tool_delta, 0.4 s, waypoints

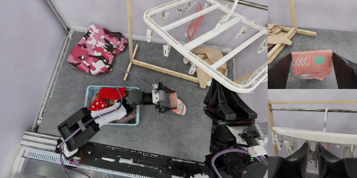R 226 353 126, -5 -52 85, 100 -1 6, 17. L 190 668 144, 99 -12 0, 0 -1 -100, 74. Camera 858, 0 96 28, 100 0 0

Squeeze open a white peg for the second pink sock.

R500500500500500500486 L573504445497507500490
